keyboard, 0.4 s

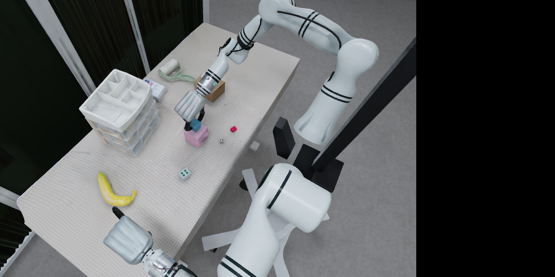R -53 809 549, 26 94 -23, -67 0 -74, 34, tips -17 93 118, -34 122 142, -33 83 87, -45 85 69, -60 80 59. L -218 734 162, -24 81 53, -71 -53 47, 105, tips -9 67 142, 4 160 146, 14 81 85, 30 86 76, 47 83 69. Camera 915, 0 86 51, 100 0 0

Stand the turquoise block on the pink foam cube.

R> d1 f8 x12
